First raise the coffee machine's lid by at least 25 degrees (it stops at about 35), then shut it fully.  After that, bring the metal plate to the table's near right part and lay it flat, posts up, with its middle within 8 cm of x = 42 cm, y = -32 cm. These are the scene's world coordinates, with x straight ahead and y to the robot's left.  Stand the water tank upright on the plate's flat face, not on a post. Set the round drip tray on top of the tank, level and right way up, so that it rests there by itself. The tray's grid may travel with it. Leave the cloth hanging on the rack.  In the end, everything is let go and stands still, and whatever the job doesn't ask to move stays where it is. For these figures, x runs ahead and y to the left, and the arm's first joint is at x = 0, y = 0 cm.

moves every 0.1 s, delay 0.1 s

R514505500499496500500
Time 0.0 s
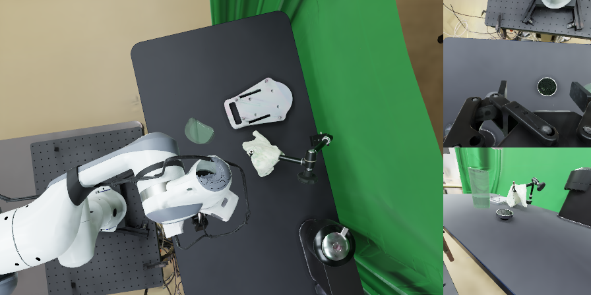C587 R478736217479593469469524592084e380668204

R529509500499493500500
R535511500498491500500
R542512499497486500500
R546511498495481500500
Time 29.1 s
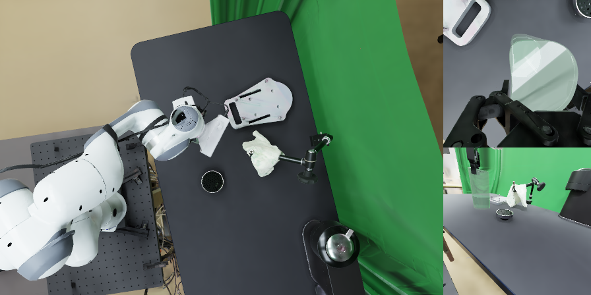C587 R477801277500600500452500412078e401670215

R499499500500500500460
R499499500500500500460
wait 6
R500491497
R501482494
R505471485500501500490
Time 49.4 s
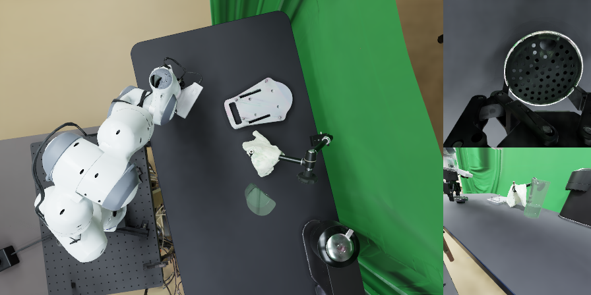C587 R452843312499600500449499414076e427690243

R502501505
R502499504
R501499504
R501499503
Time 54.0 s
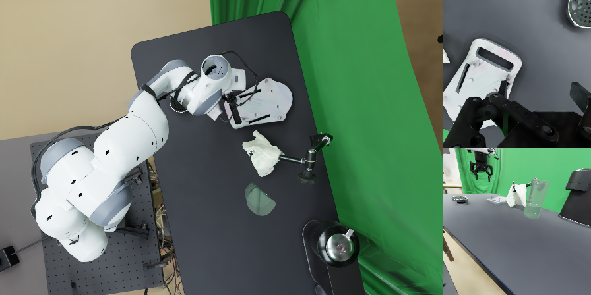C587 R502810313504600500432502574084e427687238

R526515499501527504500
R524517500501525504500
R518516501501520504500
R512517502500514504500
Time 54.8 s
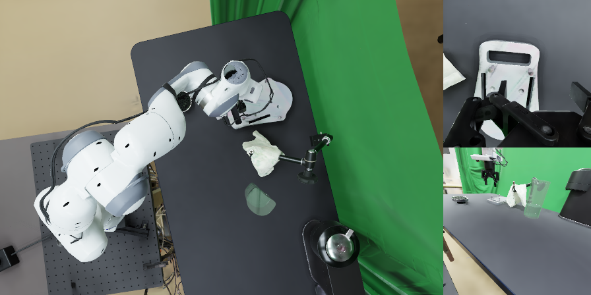C587 R513818311503600499460502592084e434694242

R502511503501504503500
R502511503501504503500
R503511503502504503500
R502510503502503503500
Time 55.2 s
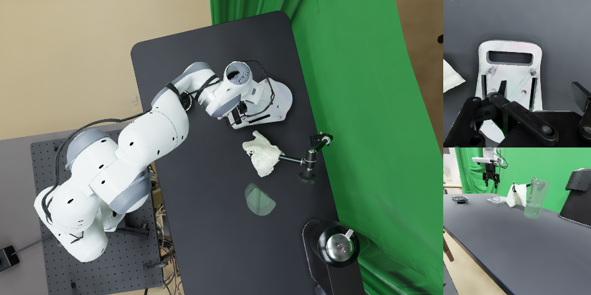C587 R515820311502600498463502593084e435696243

R501508503502503503500
R500505504502502502500
R499503504502502502500
R498503504502501502500
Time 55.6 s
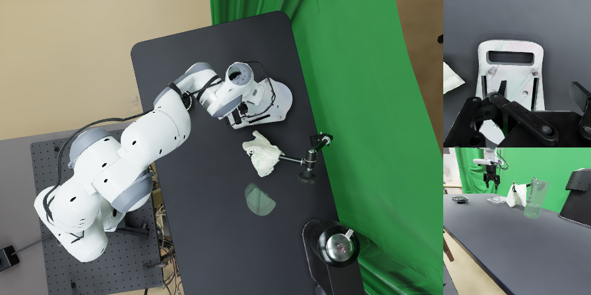C587 R515821311502600498464502593084e436697244

R498503503502501502500
R498503503
R499502502
hold
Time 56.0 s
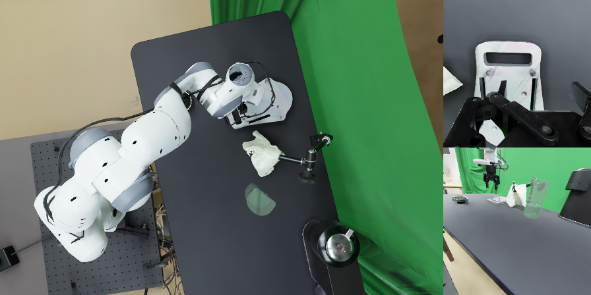C587 R515822311501600500466501594084e436697244

hold
hold
hold
hold
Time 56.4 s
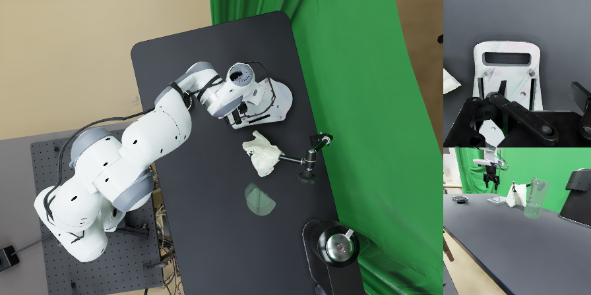C587 R515822312500600500465500594084e436698244

R500504499500500500460
R501508499500500500460
R501511500500500500460
R502513500500500500469
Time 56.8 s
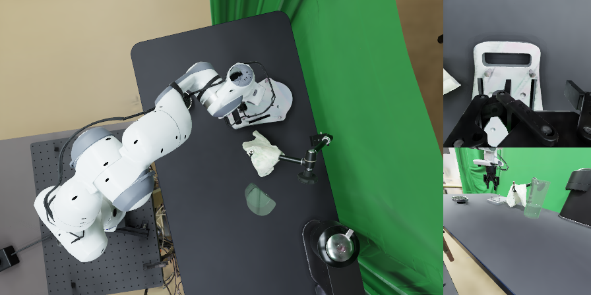C587 R515824311500600500465500593063e437698245

R502514501500501500478
R503514501500501500487
R503514501
R503514502
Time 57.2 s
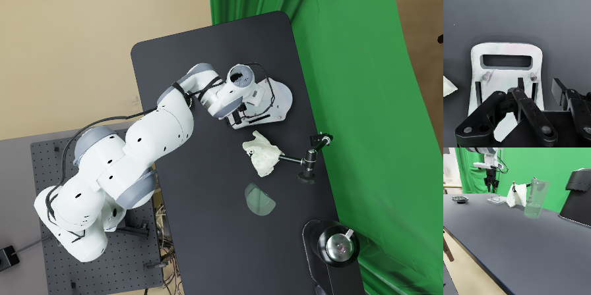C587 R515828311500600499465500594041e438700246

R503515501
R503517501
R503513501
R502513501
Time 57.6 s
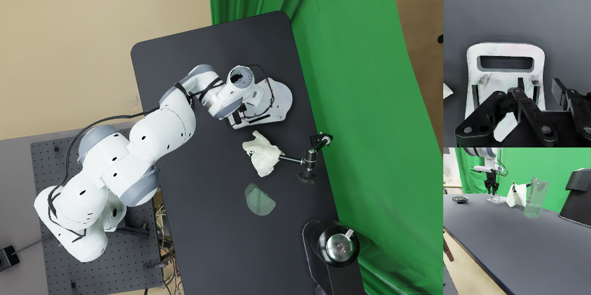C587 R515832312500600499465500594041e439703247

R502512501
R502511501
R502508501
R502508501
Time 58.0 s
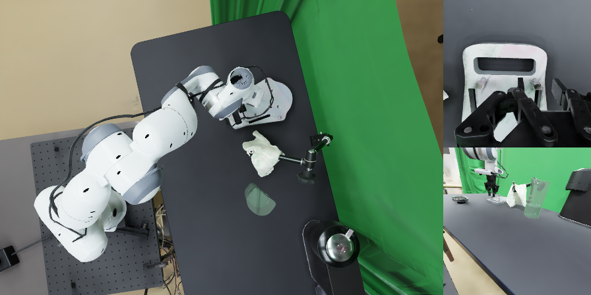C587 R515836312500600499465501594041e440705248

R502508501
R501509501
R501510501
R501507501
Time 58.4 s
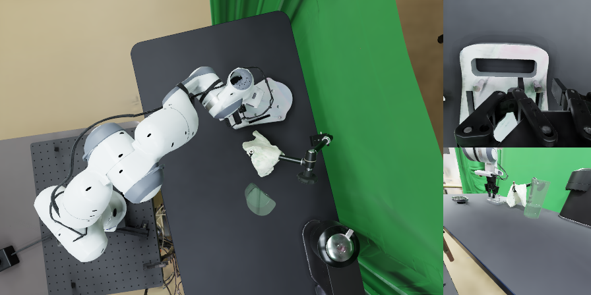C587 R515838312500600499465501594041e441706248

R501504501
R501502501
hold
hold
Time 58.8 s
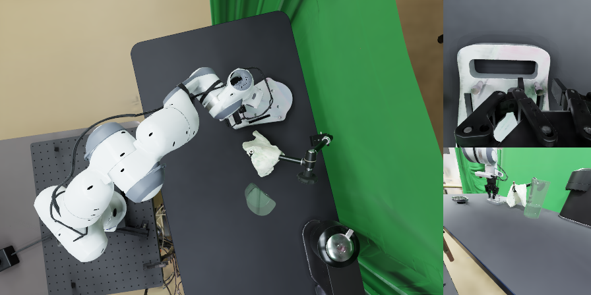C587 R515839312500600499465500594041e441707249

hold
hold
R500500500500501500460
R500500500500501500460
R500500500500500500461
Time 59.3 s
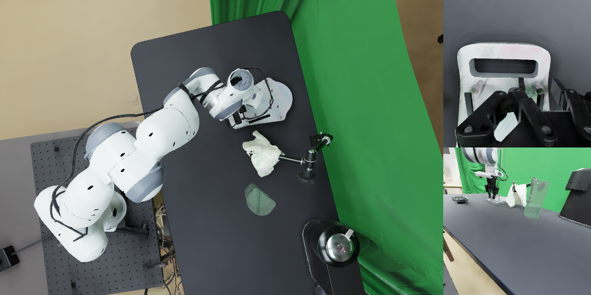C587 R516839312500600500465500594030e441707248

R500500501500500500471
R499500501500500500480
R499500500500500500487
R500500500500500500487
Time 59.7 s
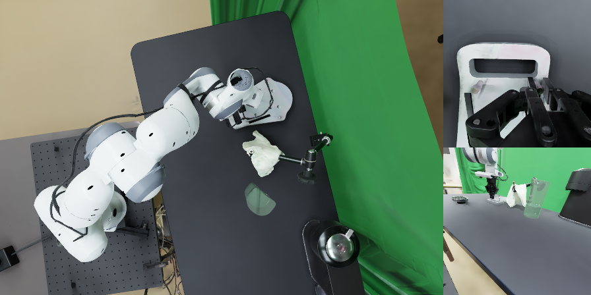C587 R516839312500600500465500594013e442707248

R499500500500500500487
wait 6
R500495500501500502490
R501491500502500505490
R502486499503500507490
R502481499503499508490
R502482499503499507490
R503482500502498505490
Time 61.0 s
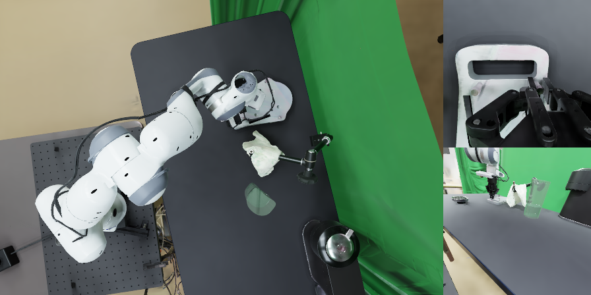C587 R515839311495600502467496594013e443707246

R503483501501498503490
R503484501501498502490
R503485501
R503485501
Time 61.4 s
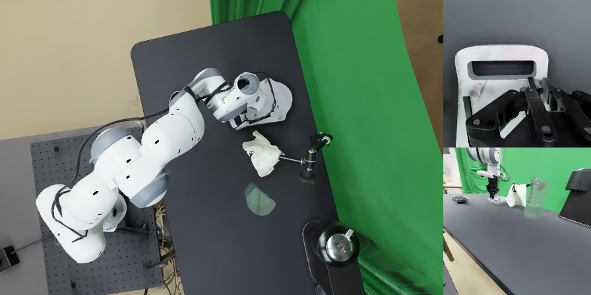C587 R516838311493600503467495594013e444707245

R503485501
R503487501
R502490501
R501492500
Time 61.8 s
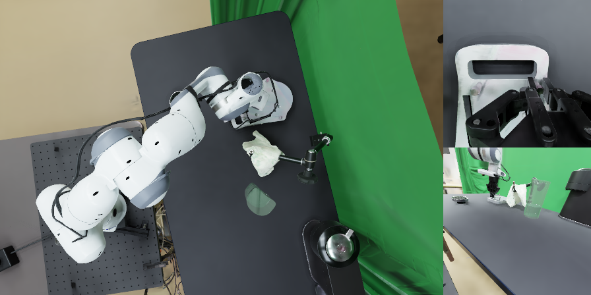C587 R516836312491600504466494594013e444707245

R500495499
R499497498
R499499498
R498500497
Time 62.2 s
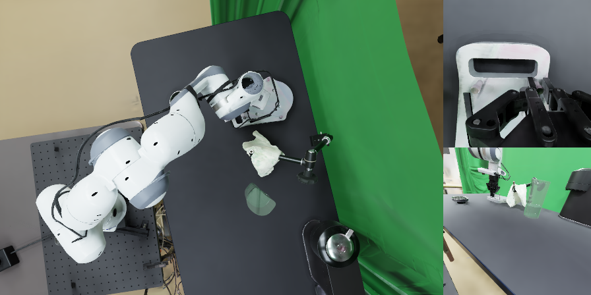C587 R517834312492600504465493593013e444706245

R498501497
R498501497
R492501493499498500490
R485501488499496500490
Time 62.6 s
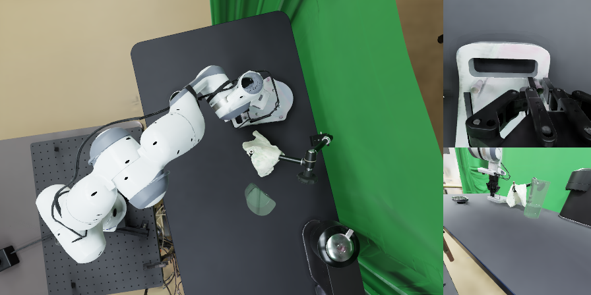C587 R517834312492600504464494593013e443706245

R478501483500493500490
R473500481500491500490
R468500477500489500490
R465499475500488500490
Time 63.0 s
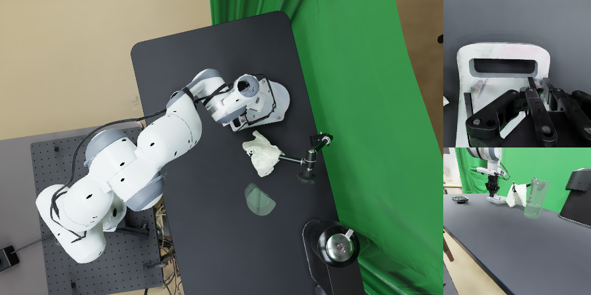C587 R512835307491600502457494590013e441702243

R461499471501485500490
R458499468501484500490
R466498474501487499490
R465497472501486499490
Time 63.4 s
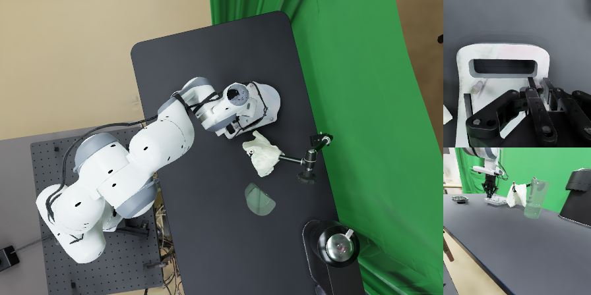C587 R502835298490600501445494583013e438696240

R465496471501484499490
R469496475501486499490
R468496472501485499490
R468496470501484499490
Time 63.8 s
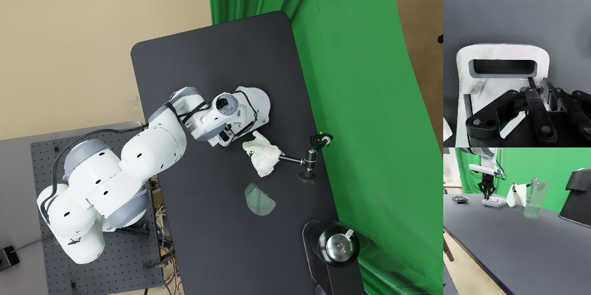C587 R494835290490599499434494575013e434690235

R473496474501486498490
R473496471501485498490
R473495468501483498490
R477495473502485499490
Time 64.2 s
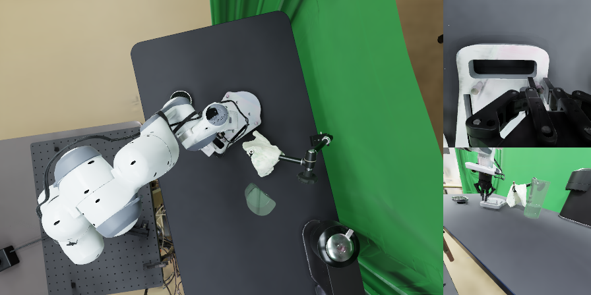C587 R486836281490599498424494565013e431686231

R477495469502485499490
R478494466501484498490
R482495470501486498490
R483495467501485498490
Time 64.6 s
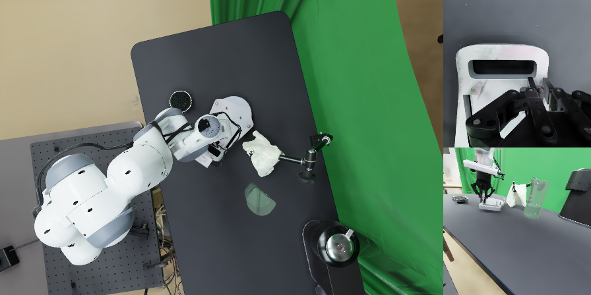C587 R480836270490599497416493554013e428682226

R484494464501483498490
R487494469501485498490
R489494465501485498490
R490494462502484497490
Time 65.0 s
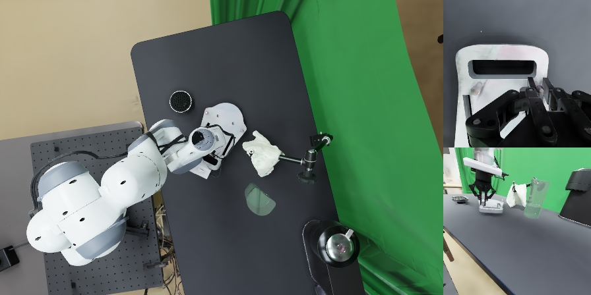C587 R476836259489599496409492542013e425679222

R493494467502485497490
R495494464501485497490
R497494461501484497490
R499494466501486497490
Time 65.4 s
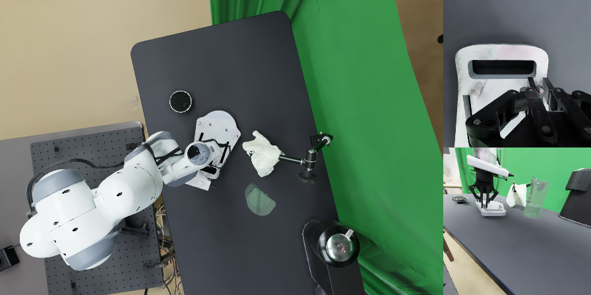C587 R474835248490599495405492529013e423677218

R501495463501485497490
R503495460501485497490
R504495463501486497490
R507495460500486497490
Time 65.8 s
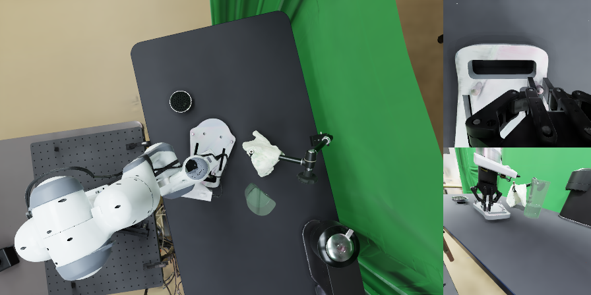C587 R473835236490599495402491516013e421675214

R509495457500486497490
R510495462500488497490
R512495459501488497490
R514495457501488497490
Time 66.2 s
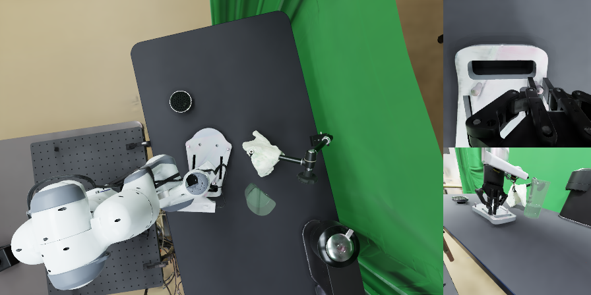C587 R474835224490599494401491505013e421675210

R515496462501489496490
R516496459500489496490
R517496457500488496490
R517496462500490497490
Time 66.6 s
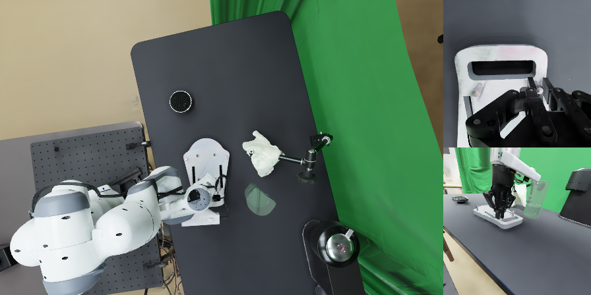C587 R476835212491599494401491494013e421674206

R518496459500490497490
R520496457500490497490
R521496461500490497490
R523497458500491497490
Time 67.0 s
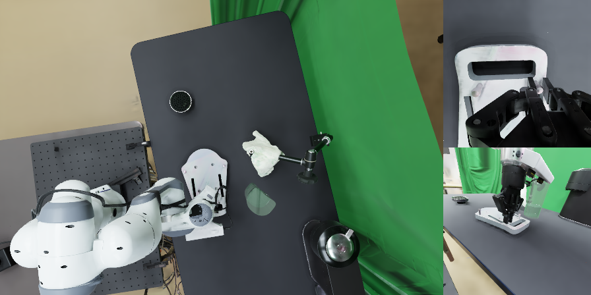C587 R478835201492599494401491486013e421674202

R524498455500491497490
R524499459499492497490
R525500456499492497490
R526501454499492497490
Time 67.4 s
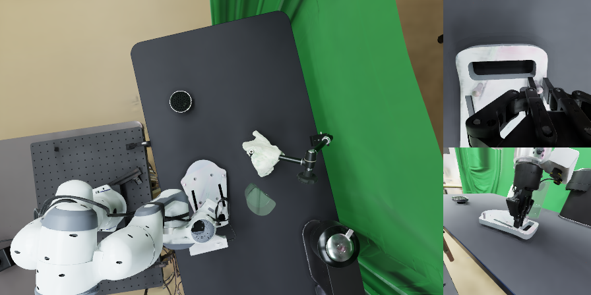C587 R481834189493600494402492480013e421675199

R525502458499492498490
R525502455499493498490
R526503452499493498490
R524503456499493498490
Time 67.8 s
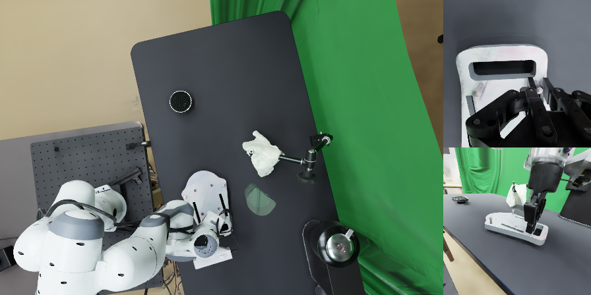C587 R484834178494600494404493474013e423676195

R524502453499494498490
R525502451499494499490
R523502455499495499490
R524502452499495499490
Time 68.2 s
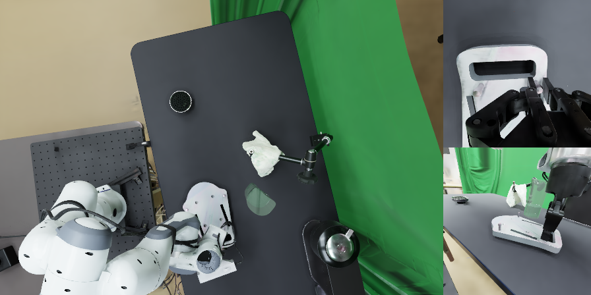C587 R487834166495600493405493469013e425677191

R524503450499495499490
R522503455499496499490
R522503452499496499490
R523503450500496500490
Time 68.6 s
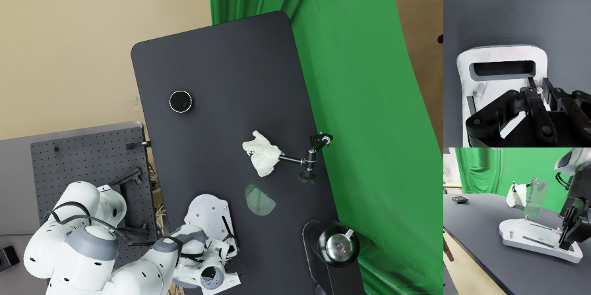C587 R490833154496600493406494466013e427679187

R522503455500497500490
R522503453
R523504451500498499490
R521504460
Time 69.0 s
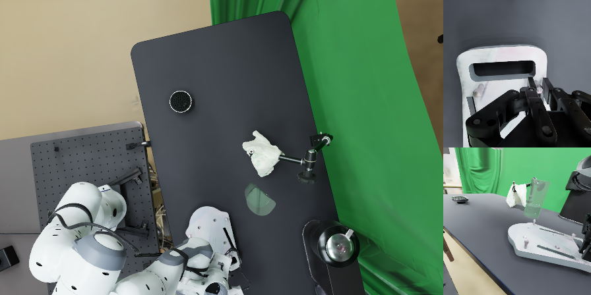C587 R493833142495600492407493464013e429681182

R521504460
R521504462500498499490
R519504470
R519504471
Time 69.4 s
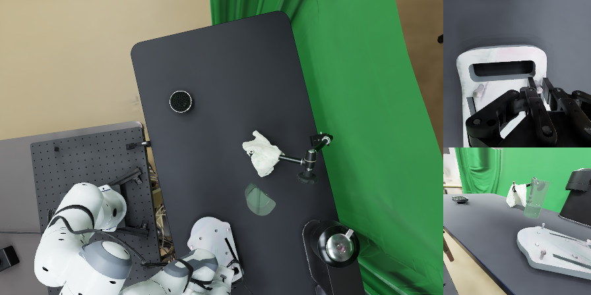C587 R495833132495600492407493463013e430683178

R518504473
R517504477
R517504477
R516504479501499499490
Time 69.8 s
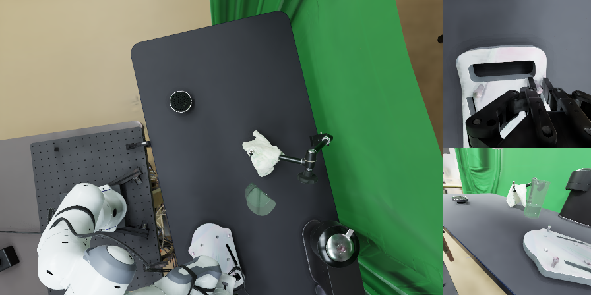C587 R496833127495600491408492462013e432685176

R516504480
R515504483
R515504485
R515504486
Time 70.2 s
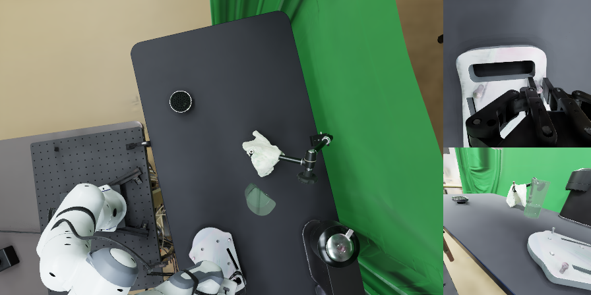C587 R497833123495600492408492462013e432686174

R515504485
R515504484
R514504486
R514504489
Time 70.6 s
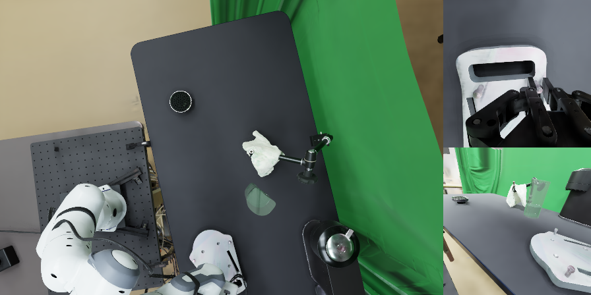C587 R498833120495600492408492462013e433687173

R513504492
R513504494
R513504495
R513504495
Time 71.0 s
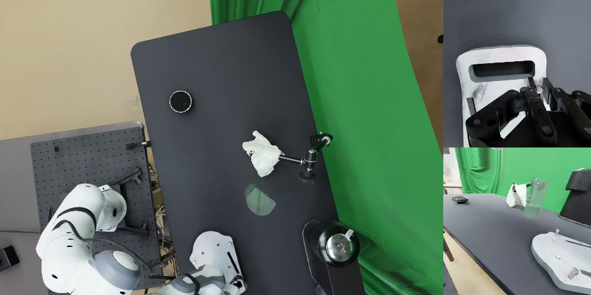C587 R498833120495600492408492461013e433688173

R512504495
R509503496
R506502497
R503501500
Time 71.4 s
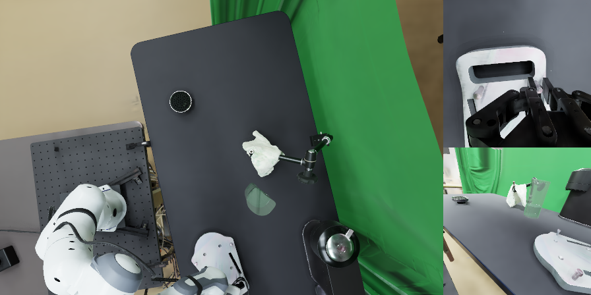C587 R500834118496600492408493461013e434689171

hold
R499499502
R498502502501500499490
R498505501503500498490
R498506501503500498490
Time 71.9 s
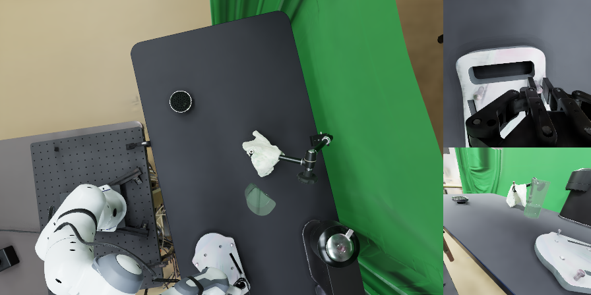C587 R501835118497600493408494462013e434690170

R499508501504499498490
R499509501504499498490
R500509501504498498490
R500510501504498498490
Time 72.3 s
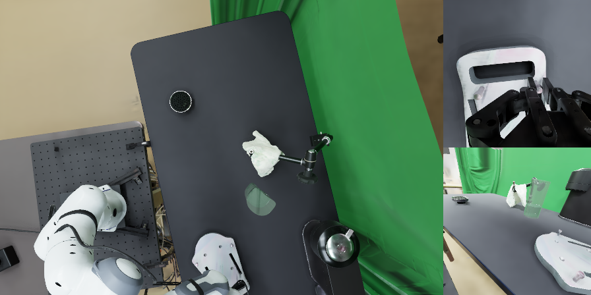C587 R501837118498600497408497462013e433690168

R499510501504498498490
R499509501503499498490
R499508501
R499508501
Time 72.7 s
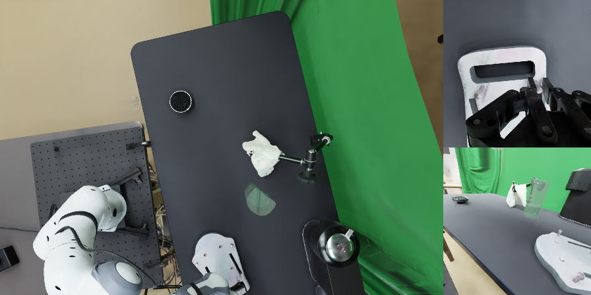C587 R501837117500600500408500462013e433691166

R499508501e500504493
R499508501e500504493
R499508501
R499508501
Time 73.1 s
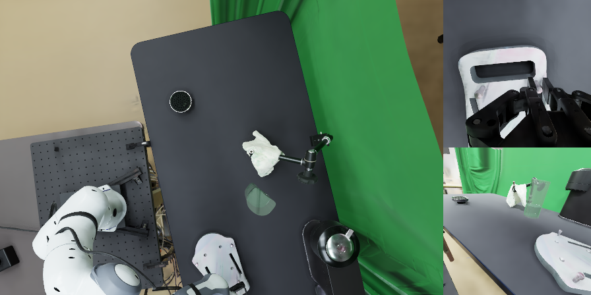C587 R501837117501600501407501462013e432691165

R499508501
R499508501
R499508501500499501540
R499508501500499501540
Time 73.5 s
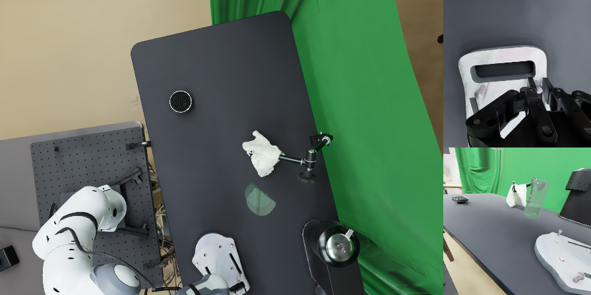C587 R501837117501600501408501462013e432692165

R499508501500499501540
R497506501500500501540
R497502501500500501540
R497498500500501500540
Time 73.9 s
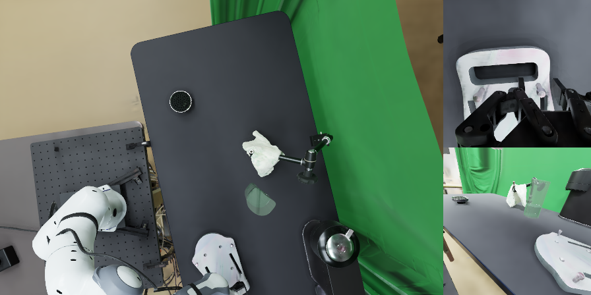C587 R501840118500600501408501460048e433693164

R498498501500501500536
R498497501500501500527
R498497501500501500519
R498497502500500500510
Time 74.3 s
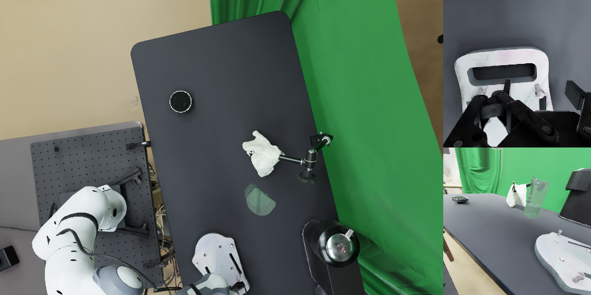C587 R501840117500600501408501461083e433693163

R498497502
R498497502
R498497501
R498497501
R498498501
R498498501
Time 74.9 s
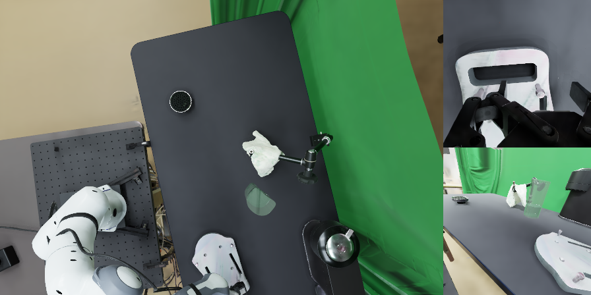C587 R501840117500600501408501461084e433693164

R498499502
R498499501
R499491501
R500483500
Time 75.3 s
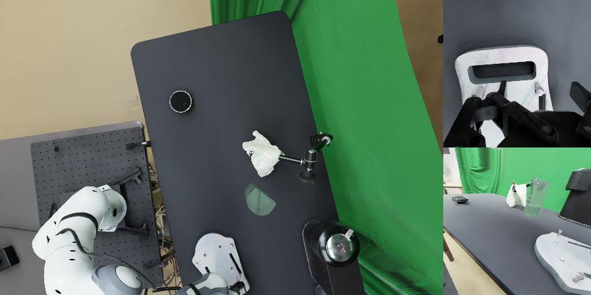C587 R501839118500600501408501461084e432691164

R500474501
R499468502
R500460512501499501500
R501454522501498501500
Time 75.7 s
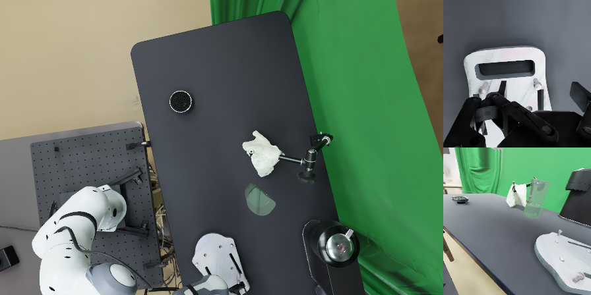C587 R502831117501600500408501460084e429688168

R505450538501496501500
R507448550501494501500
R509450560501493502500
R510452566501493502500
